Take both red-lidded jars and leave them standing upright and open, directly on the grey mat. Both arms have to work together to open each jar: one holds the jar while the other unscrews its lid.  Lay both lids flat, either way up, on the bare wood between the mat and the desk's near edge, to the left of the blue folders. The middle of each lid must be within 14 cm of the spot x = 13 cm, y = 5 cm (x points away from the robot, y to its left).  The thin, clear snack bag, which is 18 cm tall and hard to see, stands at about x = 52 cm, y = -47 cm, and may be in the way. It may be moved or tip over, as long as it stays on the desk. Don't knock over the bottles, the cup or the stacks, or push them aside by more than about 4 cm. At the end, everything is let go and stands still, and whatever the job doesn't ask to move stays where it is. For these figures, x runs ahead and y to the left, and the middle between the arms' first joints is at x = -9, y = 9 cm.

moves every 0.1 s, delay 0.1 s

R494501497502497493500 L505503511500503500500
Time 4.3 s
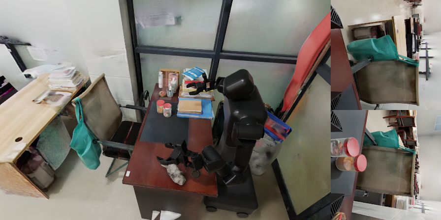C541 R546708554403524489488498599095e663735532 L493712402415526546548501588095e609742384

R488501494503493486500 L510506522501506500500
R484495493506490487500 L514507528501508500500
R483495493507490488500e458476565 L514507528501509501500e518499494
R484500492507489488500 L514507528501509501500e518498490
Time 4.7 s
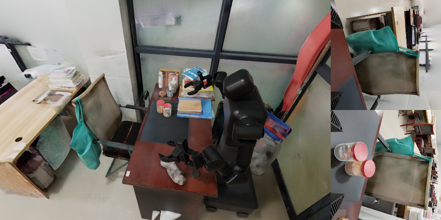C541 R541709550413544480475496597095e651729552 L497714412420524555557501582095e613742384

R485500495508488489500 L513510524500507500500
R486503493508487489500 L513510526500507500500
R486504495508487490500 L514508527501508500500
R487506494508486491500e492449539 L514508528501508500500e513496488
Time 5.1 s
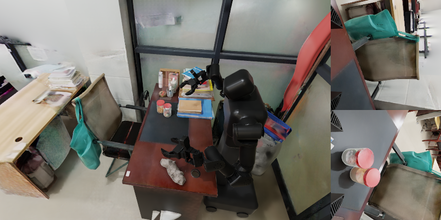C541 R536710548425559471457490590095e642713572 L502717422426524563565501576095e619741382

R487507494509486491500e495443536 L514508527501508500500e512495484
R488508497510487491500 L514510526500508500500
R489507496510486492500 L513510526501508500500
R489508496510486493500 L513509527501508500500
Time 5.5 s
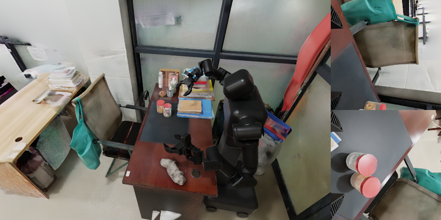C541 R531712545440572465438485577095e638693584 L508720433434522572573500568095e623740378

R489508497509486494500 L514509526500508500500e505495486
R489508497509485494500e482465507 L514510527500508500500e504494483
R489508497510486495500e475488501 L514512526500508500500
R490507496510485496500 L514512526501507500500
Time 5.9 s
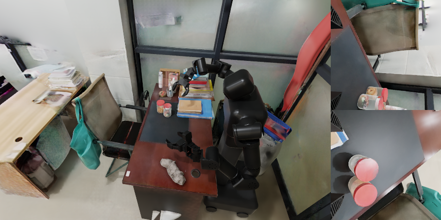C541 R526716544454581465422481560095e630680587 L513723443442521579580500559095e625739375

R490506492509484496500 L513511526501507500500
R489506494509485496500 L513512526500506499500e500497492
R489507494509484496500 L513512525500506499500e499497491
R489507495508484497500 L514513526500506500500
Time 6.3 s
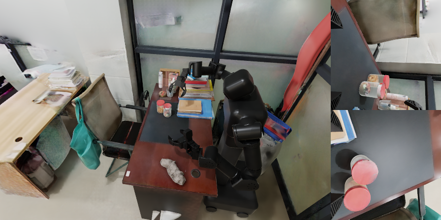C541 R522718541467588467409480537095e620681586 L518727454449520584585500552095e626738373

R490507495508485497500 L513514525501506500500
R490507496509485497500 L513515525501505500500
R490507495509484497500 L513516524500505500500
R489507495509484496500 L513516525500505499500e498499498
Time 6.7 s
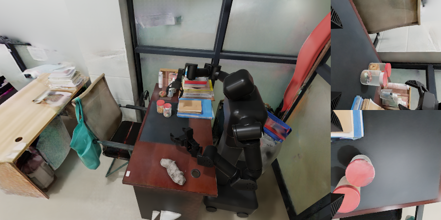C541 R518721539480594473402482509095e609682582 L524733465455519588589500545095e626738373

R489506496509485496500 L512516524500504499500
R489506496509485497500 L512515524500504500500
R489506496509485497500 L512516524500504500500
R489507496509485497500 L512516524501504500500
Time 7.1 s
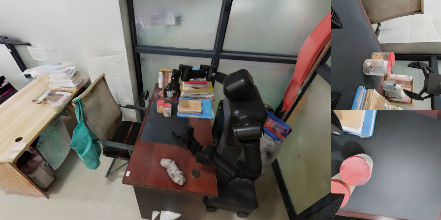C541 R515724538489598481402486487095e601682579 L528738473460519590591500541095e626738374

R489506496509484497500e479487490 L512515524501503500500
R494504498505491498500e488484496 L507510514
R494502500505493498500 L507508513500502500500e495500498
R494504499506491498500 L506509514500502500500e493500497
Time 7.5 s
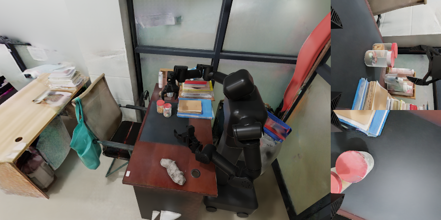C541 R512726537495599489405492470095e594678575 L532742480462518591592500538095e625739376

R493504497505490498500 L508510515500503500500
R496502499503495499500e493488497 L504506508
R496501500503496500500e495486498 L503505506
R497501501504495499500 L503505507500501500500
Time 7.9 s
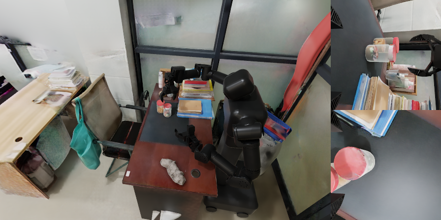C541 R510727536497600494408495460095e590676573 L534745484465518592593500536095e624739376

R497502499503495499500 L504505508
R497502499502496499500 L503504507
R498501500502497499500e495488497 L503503506500501500500e495500497
R498501500502497499500e496485498 L502503505e494499496
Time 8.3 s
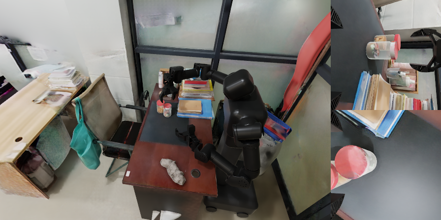C541 R509728535499600497411498455095e588674572 L535747487466517592594500535095e624740376

R498500501503497500500 L502504504
R497501499502497500500 L503504505
R498501499 L502502503500501500500
L500501502
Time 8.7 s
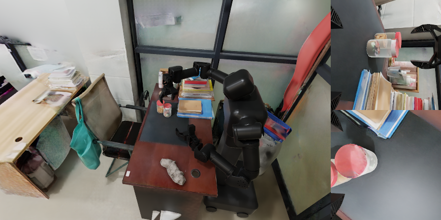C541 R508728535500600499413500451095e587671571 L536748488467518593594500534095e623739376

Re499492499
Re499492499
R500499502
hold
